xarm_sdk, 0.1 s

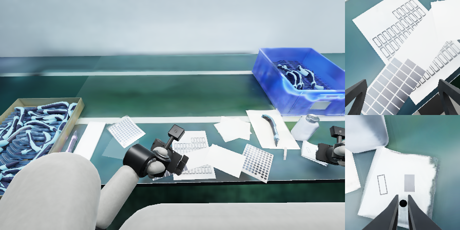R 467 -564 24, 56 -21 -81, -36 -93 -1, 11. L 416 57 100, 52 -37 -77, -59 -81 -2, 88. Base. Camera 63 62 653, 72 0 -70, 0 -100 -1
right.set_servo_cartesian([466.7, -563.5, 23.8, -179.4, -36.4, -21.3])
right.set_gripper_position(106)
left.set_servo_cartesian([415.7, 57.3, 100.1, -178.7, -39.8, -37.1])
left.set_gripper_position(832)
base.move(0.0, 0.0, 0.0)

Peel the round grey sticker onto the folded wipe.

right.set_servo_cartesian([466.8, -564.4, 20.5, -179.4, -36.3, -21.2])
right.set_gripper_position(56)
left.set_servo_cartesian([413.9, 62.7, 99.0, -179.1, -39.1, -35.8])
left.set_gripper_position(849)
